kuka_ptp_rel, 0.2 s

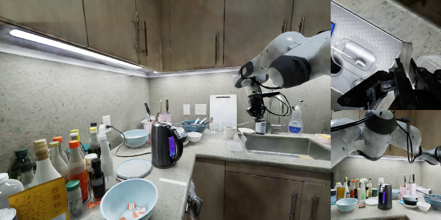R joints -18 43 -40 -69 19 97 -28, 486 -504 213, -18 1 -98, 43 90 -7, 13. Camera 169 468 426, 80 -59 -15, -60 -80 -4

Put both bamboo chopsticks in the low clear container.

PTP_REL {A1 -2.33, A2 -1.43, A3 0.74, A4 -4.22, A5 -1.71, A6 6.69, A7 -12.98}
GRIP(0.1)
